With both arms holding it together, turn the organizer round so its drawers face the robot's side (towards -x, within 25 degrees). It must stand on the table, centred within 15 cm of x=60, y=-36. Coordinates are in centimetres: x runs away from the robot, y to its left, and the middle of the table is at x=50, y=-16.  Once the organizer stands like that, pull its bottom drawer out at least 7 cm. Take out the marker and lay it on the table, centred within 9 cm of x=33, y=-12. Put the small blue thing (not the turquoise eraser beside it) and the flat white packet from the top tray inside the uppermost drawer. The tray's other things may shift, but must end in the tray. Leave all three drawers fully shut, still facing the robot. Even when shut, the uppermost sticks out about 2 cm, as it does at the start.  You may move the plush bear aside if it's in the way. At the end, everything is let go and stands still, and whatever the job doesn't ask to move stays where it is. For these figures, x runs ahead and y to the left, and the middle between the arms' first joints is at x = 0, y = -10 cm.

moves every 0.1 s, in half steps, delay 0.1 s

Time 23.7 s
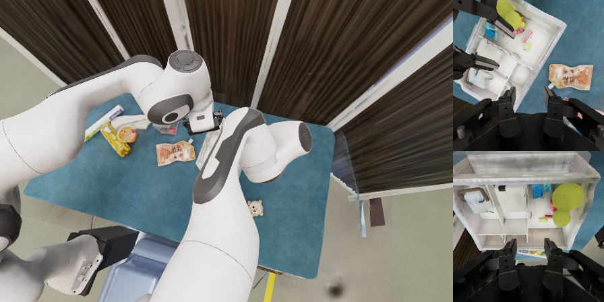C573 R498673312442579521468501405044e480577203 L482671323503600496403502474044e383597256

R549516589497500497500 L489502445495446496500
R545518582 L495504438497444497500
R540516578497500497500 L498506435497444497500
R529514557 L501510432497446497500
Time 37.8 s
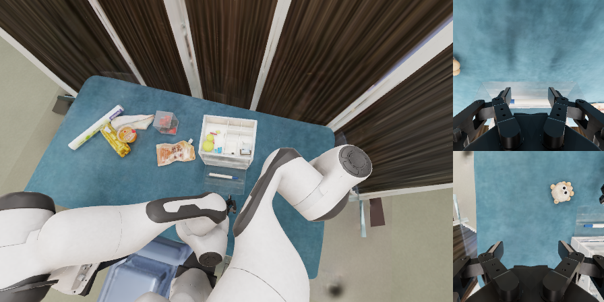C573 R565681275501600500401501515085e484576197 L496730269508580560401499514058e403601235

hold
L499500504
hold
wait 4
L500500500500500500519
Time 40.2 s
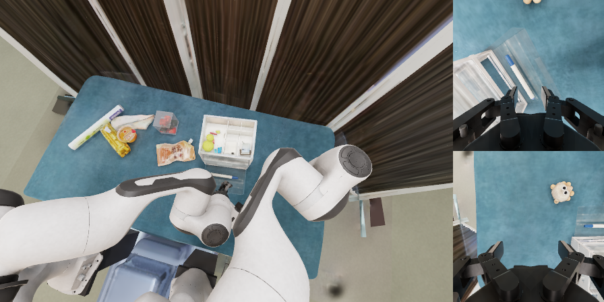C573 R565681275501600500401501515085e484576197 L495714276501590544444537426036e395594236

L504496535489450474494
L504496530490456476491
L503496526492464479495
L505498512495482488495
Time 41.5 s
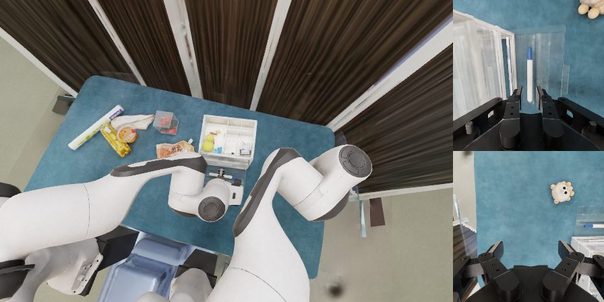C573 R565681275501600500401501515085e484576197 L495716285504593537485537408022e395596240

L508552517
L509544517
L507536519
L506536516
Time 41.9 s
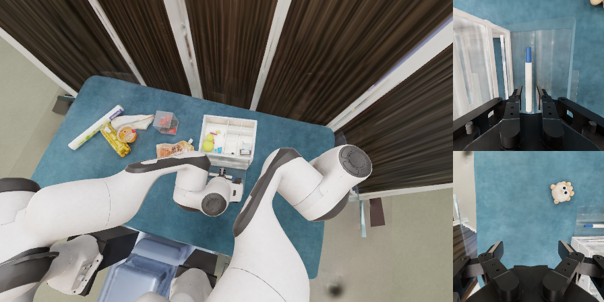C573 R565681275501600500401501515085e484576197 L496726288505593537485537408022e400601243

L505530512
L504524509
L504518507
L504516507
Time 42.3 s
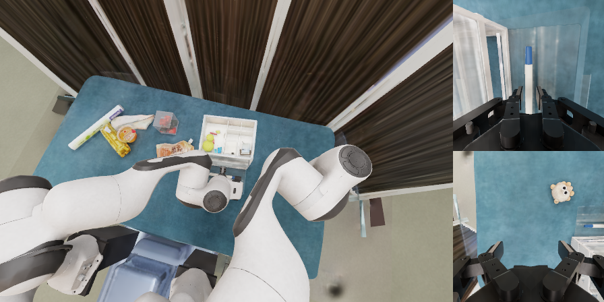C573 R565681275501600500401501515085e484576197 L496732290505593537485537408022e402605245

L504514507
L504512507
L503508505502500501478
L503506503502500501478
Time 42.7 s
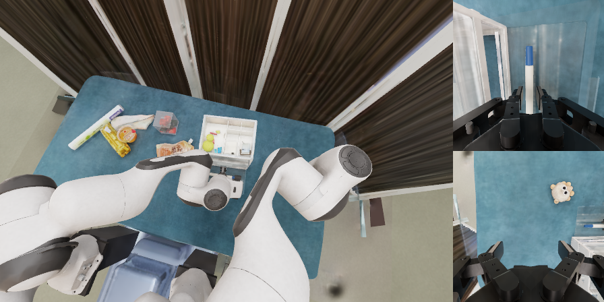C573 R565681275501600500401501515085e484576197 L496734292505593537485537408020e403607245

L502504501500500500482
L502504501500500500488
L501502502500500500488
L501502502500500500488
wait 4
L500494494
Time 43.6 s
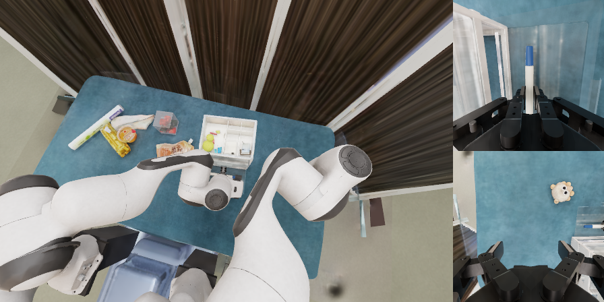C573 R565681275501600500401501515085e484576197 L497734292504593537485538409013e403607245

L499486489
L496472484
L494460486
L493448481
L495446476
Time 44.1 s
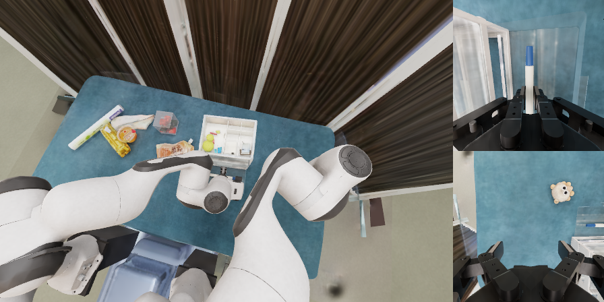C573 R565681275501600500401501515085e484576197 L497729290504593537485538409013e401604243

L492432471
L489422472
L445450474491500502490
L402484478485500502490
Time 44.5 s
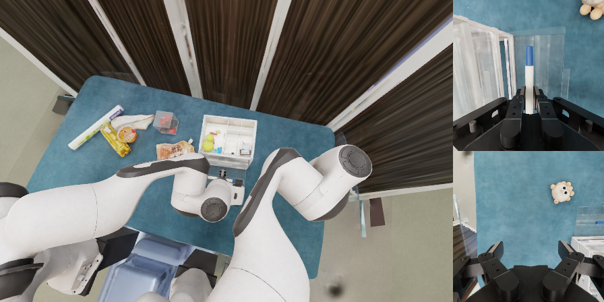C573 R565681275501600500401501515085e484576197 L495716284504593537485537408013e395596239

R489506495501500502495 L370512481479500502490
R478514491503500505495 L377506480479500500490
R454532480506500508481 L383498472480500503490
R437544473508500509485 L383500472481502501490
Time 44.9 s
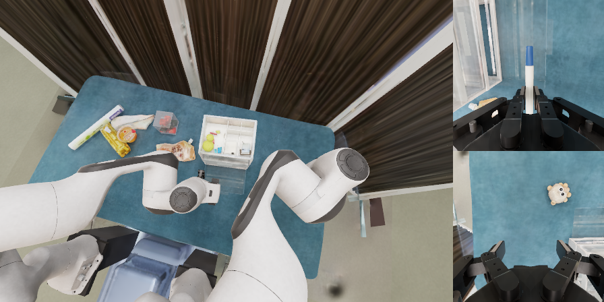C573 R562683274498600501401498515078e483576196 L472717280502597524485524404013e382586237

R422554467509500511471 L380504475481502501490
R420554466511500512481 L379502479481500501490
R422554469511500512467 L384502476480500503490
R422556469509500511474 L387502473481500501490
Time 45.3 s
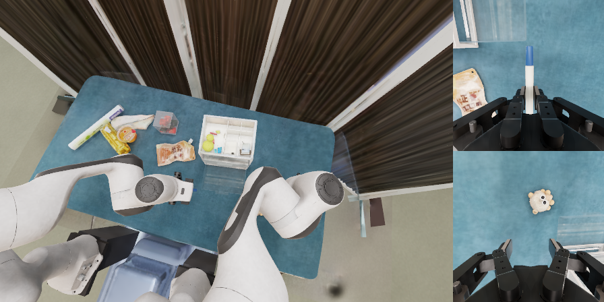C573 R547694267490599506402489515053e479574190 L447718276500599511484510402013e371579232

R420554468509500511466 L408518479485500500490
R422554469511500514476 L429534486489500501490
R424556474511500512473 L469560491494500500490
R427558481511500512482 L490574499
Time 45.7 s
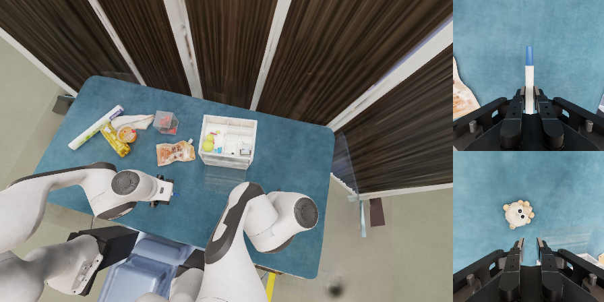C573 R530706260481597512403480514016e476573187 L430723272499600501484500401013e366577229

R433564495509502511488 L501568502
R440572505511502512500 L501550502
R449578516512502510500 L503524505
R448580520512502510500 L499518502
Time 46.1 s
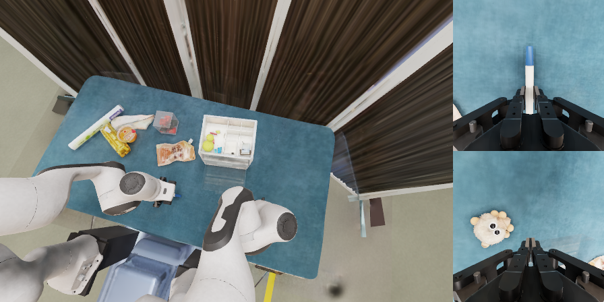C573 R517719258474595519405471514001e477574191 L430735272499600500484499401013e372582240

R467552534510504507500 L500510500500500500528
R490528549514504502500 L500502500500500500528
R508506571517506499499 L500498500500500500527
R510506574517506499499 L498498499500500500517
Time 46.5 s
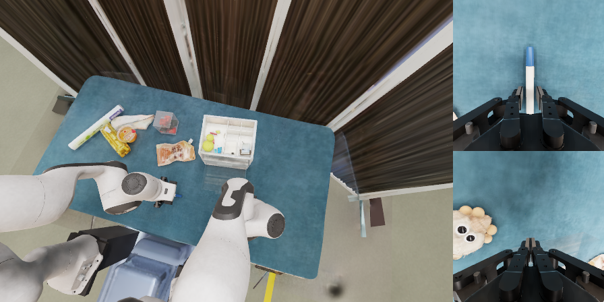C573 R511728266471592528407466514001e481578204 L430737272499600500484500401028e373583241

R512510581518506497499 L498498499500500500508
R512508587520508497499
R513508585522508496499
R513506585522506496499
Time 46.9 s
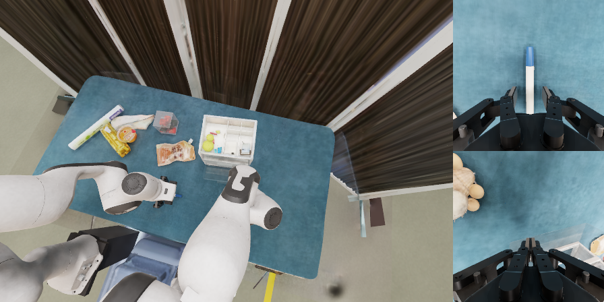C573 R513729282474588541407466514001e483581211 L430737272499600500484500401040e373583241

R508504571518506497499
R504502557513504500499
R495498538506502500499
R490496528
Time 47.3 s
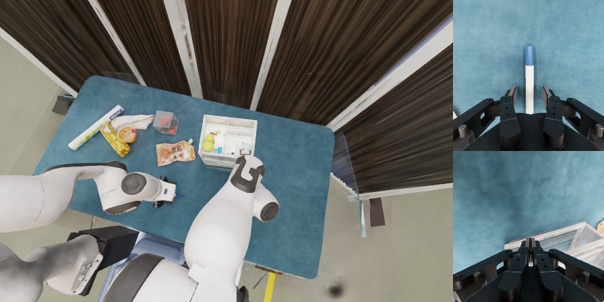C573 R514730295477583551407466513001e485585217 L430737272499600500484500401040e373583241

R488496519502502499499
R488496519
R494498513
R498500508
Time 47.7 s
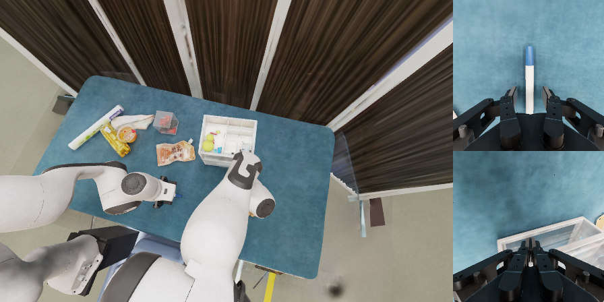C573 R512729298478583552407466514001e484585218 L430737272499600500484500401040e373583241

R500500506
R500500506
R500500506
R500500506
R501500504
hold
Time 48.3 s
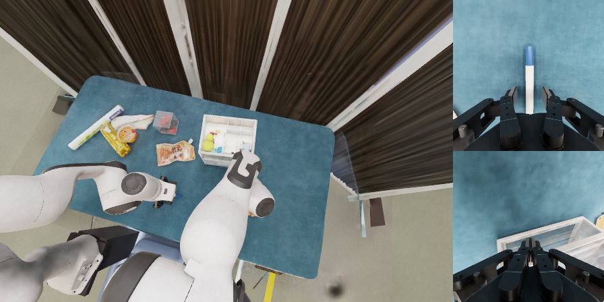C573 R512729299478582552407466514001e484585218 L430737272499600500484500401040e373583241

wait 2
R501498488496498501499 L500488500
R505494476493496502499 L500474500
R506484452485494502514 L500444500
R506474437479494500510 L498424499
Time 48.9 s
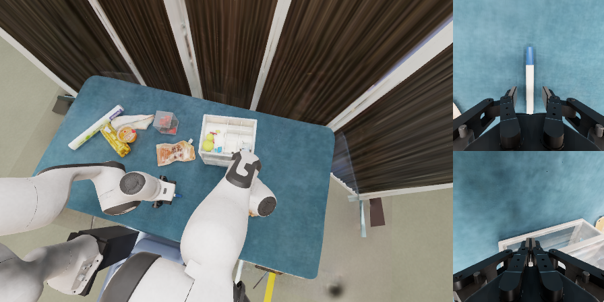C573 R512729296476584549407466513002e484584217 L430733272499600500484500401040e370581238

R490460449478494496522 L484412504
R477452470484496491514 L471416506
R468450482485496487528 L444424515500500500514
R468450480483498487520 L427426522500500500514
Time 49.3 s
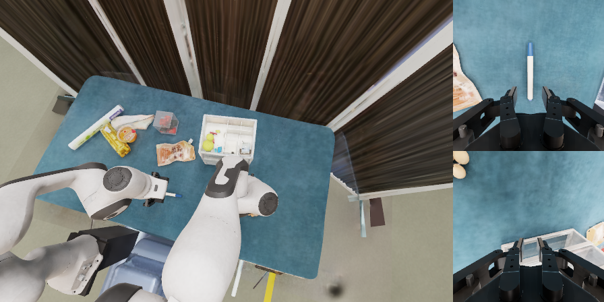C573 R510721289478590537405471514024e479579207 L426716274499600500484500401042e361574221

R472448481483498487532 L415426527500500500520
R472446483485498487526 L417426528500500500511
R470450481485498487534 L419428526500500500520
R472450481485498487525 L417430526500500500511
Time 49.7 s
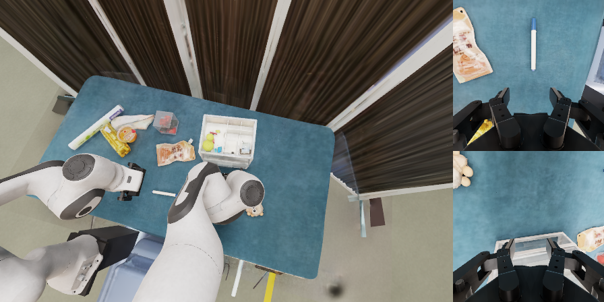C573 R503710287485595527403481514054e473574196 L409701279499600500484500401064e349572203

R474448490486498483527 L424434524498500499518
R476446497487498482518 L431440522498500499509
R484456506491500481509 L454460516500500500511
R494464515495502480500 L471474512
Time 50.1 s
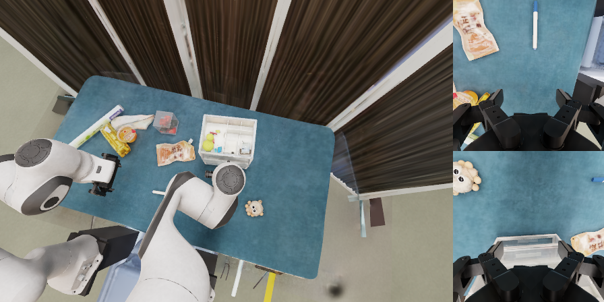C573 R498700287496598519401493514085e468572186 L394688284500600500484500401083e342574191

R502484509498500487500 L491492504
R501496498 L497496503
R505502491
R504500495
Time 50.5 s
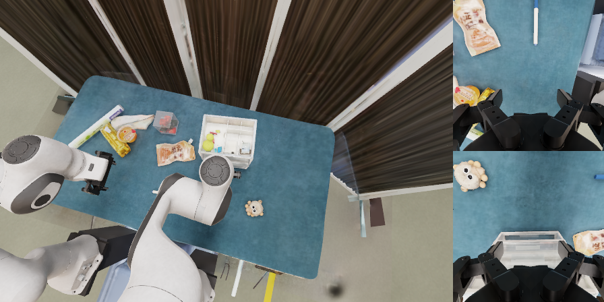C573 R497696289503599517401500514085e467572184 L392686285500600500484500401085e340575189

R501500496
R501500496
hold
hold
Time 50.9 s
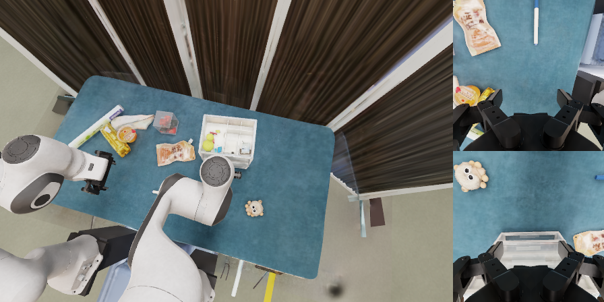C573 R497696288503599517401500514085e467572184 L392686285499600500484500401085e340575189

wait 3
R502500509
R504502516
R507504527
R507506531
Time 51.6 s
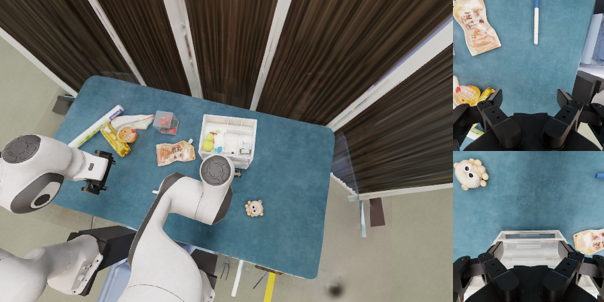C573 R498696290503598517401500514085e467572185 L392686285499600500484500401085e340575189

R506504531
R505504524
R503504511500500500460
R503502505500500500460
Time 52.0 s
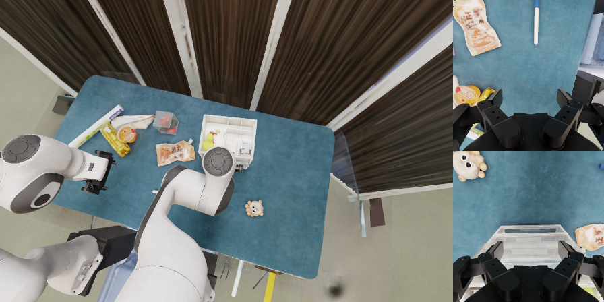C573 R499697295503598517401500514083e469573190 L392686285499600500484500401085e340575189

R500500500500500500460
R500500500500500500460
R499500489500500500460
R496502478500500500460
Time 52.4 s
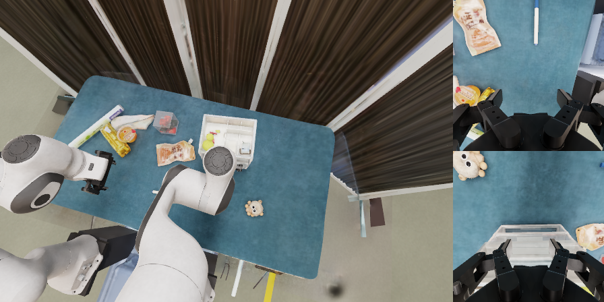C573 R499697295503598517401500514057e469573190 L392686285499600500484500401085e340575189

R492502450500500500460
R490502428500500500460
R485502414
R485502414
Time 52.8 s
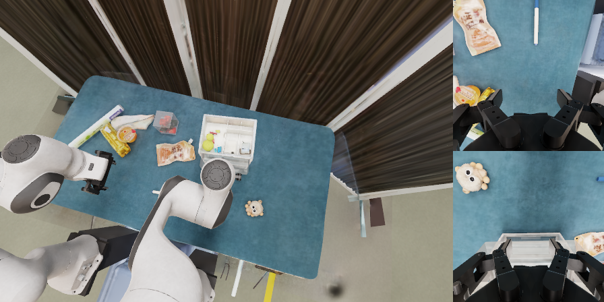C573 R497697285503598517401501514057e466572181 L392686285499600500484500401085e340575189

R486502419
R488502421
R490500441
R492500462
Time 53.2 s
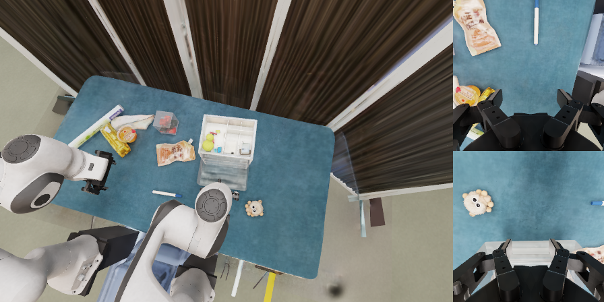C573 R495697269503598518401501514057e461572167 L392686285499600500484500401085e340575189

R497500489
hold
hold
hold
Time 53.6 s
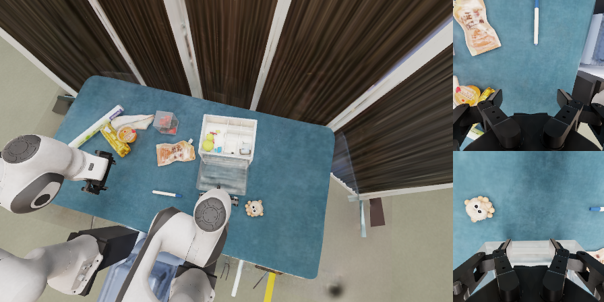C573 R495697266503598518401501514057e459573162 L392686285499600500484500401085e340575189

R498500499499498502515
R498500499499498502515
R497484497500500500515
R499466496500502500509
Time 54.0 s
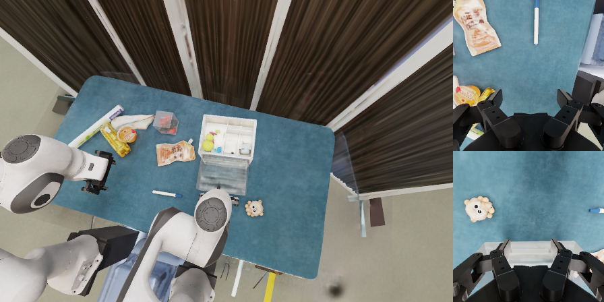C573 R495697265503598518401500513067e459573162 L392686285499600500484500401085e340575189

R504450507499486498500
R510446524497472495500
R516456551498456493500
R517466561498444491500
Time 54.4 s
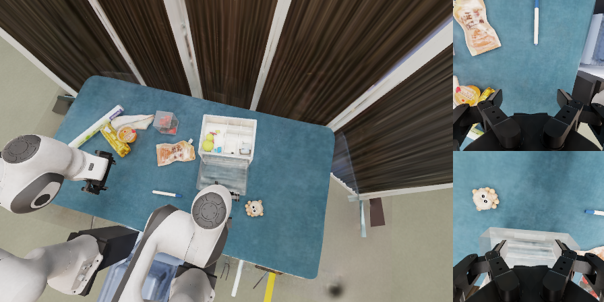C573 R495687269503598517400503498072e459574158 L392686285499600500484500401085e340575189

R520476568498442491494
R520476568496442493494
R519480570493442494494
R518484572491442495500
